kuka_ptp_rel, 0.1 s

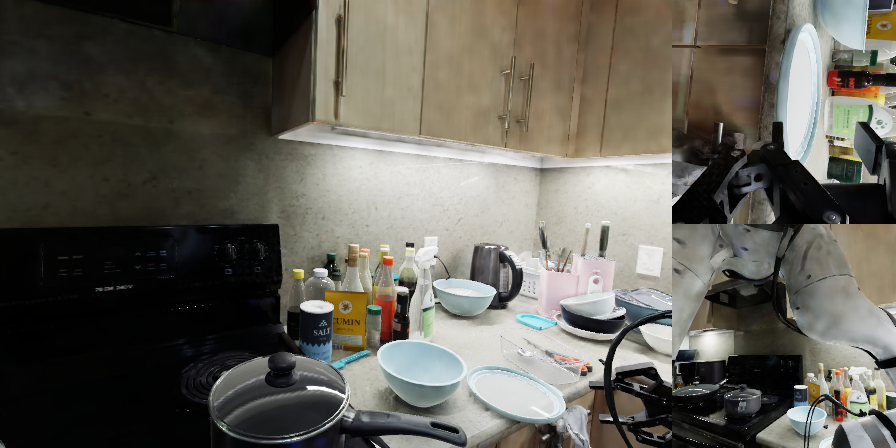R joints -35 23 -13 -145 105 108 -72, 456 -199 58, 86 38 -34, 32 11 94, 56. Camera 185 519 432, 88 -47 -10, -47 -88 4

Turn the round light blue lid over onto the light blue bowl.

PTP_REL {A1 -1.42, A2 4.55, A3 0.80, A4 2.58, A5 0.01, A6 -3.90, A7 -1.77}
GRIP(55.6)
